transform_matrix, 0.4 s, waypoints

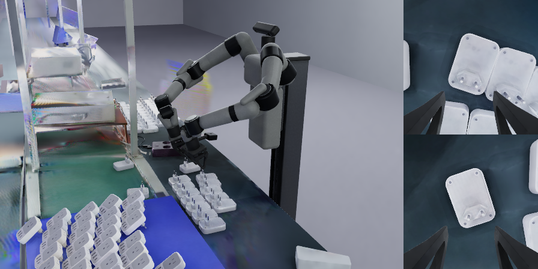R 387 10 88, -33 5 -94, 15 99 0, 49. L 356 148 83, -32 -8 -94, -21 98 -1, 51. Camera 911 1703 818, -32 -88 -34, -94 34 0
right matrix: -0.932 0.150 -0.329 0.387 0.141 0.989 0.052 0.010 0.333 0.002 -0.943 0.088; gripper: 0.049
left matrix: -0.922 -0.212 -0.323 0.356 -0.198 0.977 -0.076 0.148 0.332 -0.006 -0.943 0.083; gripper: 0.051

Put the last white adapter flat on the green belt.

right matrix: -0.942 -0.060 -0.331 0.381 -0.058 0.998 -0.016 0.017 0.332 0.004 -0.943 0.086; gripper: 0.051
left matrix: -0.946 -0.008 -0.324 0.352 -0.006 1.000 -0.007 0.147 0.324 -0.005 -0.946 0.084
